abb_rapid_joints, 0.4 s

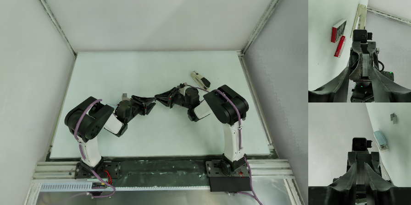R joints 27 124 44 69 -32 100, 359 16 85, 49 86 -17, -30 -1 -95, 12. L joints -31 110 25 69 8 -100, 333 44 83, 75 -60 -26, 33 0 94, 32. Camera -104 35 867, 48 0 -88, -1 -100 -1
T_ROB_R: MoveAbsJ [26.9,124.1,44.3,68.9,-32.4,99.6], vmax, fine, tool0;
T_ROB_R: g_MoveTo 11.6;
T_ROB_L: MoveAbsJ [-30.7,109.7,24.7,68.8,7.9,-99.8], vmax, fine, tool0;
T_ROB_L: g_MoveTo 32.1;

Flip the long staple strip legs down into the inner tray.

T_ROB_R: MoveAbsJ [26.9,124.1,44.1,68.1,-32.5,99.6], vmax, fine, tool0;
T_ROB_R: g_MoveTo 8.0;
T_ROB_L: MoveAbsJ [-29.0,101.6,17.0,69.3,9.9,-95.8], vmax, fine, tool0;
T_ROB_L: g_MoveTo 31.9;
